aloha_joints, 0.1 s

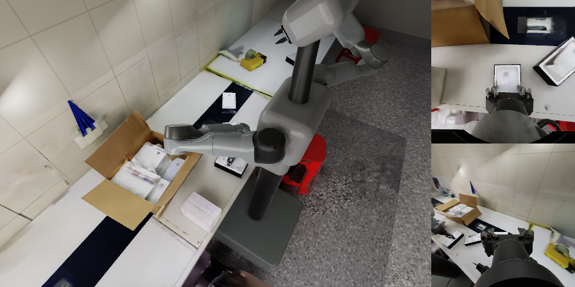R joints 25 -37 -37 92 55 -32 -78, 305 -571 503, 72 38 -58, 49 -87 2, 89. L joints 160 70 -82 -123 -150 -29 -66, 224 33 49, 17 1 -99, 7 -100 0, 72. Camera -89 692 1163, 33 -51 -79, -84 -54 0
[2.800, 1.228, -1.425, -2.148, -2.623, -0.501, -1.152, 0.81, 0.440, -0.644, -0.639, 1.598, 0.957, -0.557, -1.370, 1.00]

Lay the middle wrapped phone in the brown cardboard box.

[2.800, 1.229, -1.425, -2.147, -2.623, -0.501, -1.152, 0.65, 0.440, -0.644, -0.639, 1.598, 0.957, -0.557, -1.370, 1.00]
